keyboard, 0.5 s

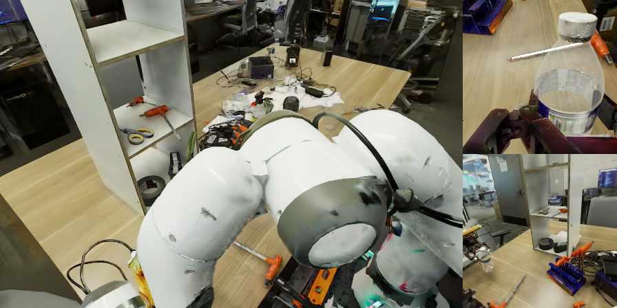R -102 710 321, 54 53 66, 73 10 -68, 56. Camera 855, 0 65 76, 100 0 0

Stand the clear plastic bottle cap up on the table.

> d4 f14 i7 q4 l9 x40
